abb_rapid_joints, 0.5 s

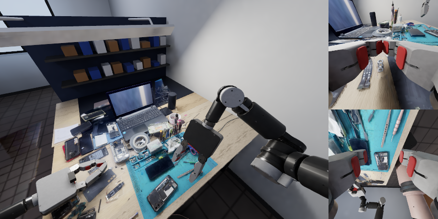R joints -35 99 -136 74 62 -107 -63, 333 -100 98, -26 34 -91, -81 -59 1, 104. L joints -62 -75 59 -106 -99 70 92, 393 331 49, 67 -68 -28, -73 -67 -12, 12. Torso joints 15. Base. Camera 77 1 691, 78 -1 -62, -2 -100 0
T_ROB_R: MoveAbsJ [-34.8,99.5,-136.4,74.0,61.6,-107.2,-62.5], vmax, fine, tool0;
T_ROB_R: g_MoveTo 104.4;
T_ROB_L: MoveAbsJ [-62.0,-75.5,58.9,-106.3,-98.7,70.2,91.6], vmax, fine, tool0;
T_ROB_L: g_MoveTo 12.0;
Set_torso [14.6];
Set_base [0.0,0.0,0.0];

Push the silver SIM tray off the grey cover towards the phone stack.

T_ROB_R: g_MoveTo 105.9;
T_ROB_L: MoveAbsJ [-61.9,-76.2,59.6,-105.7,-98.3,70.0,92.6], vmax, fine, tool0;
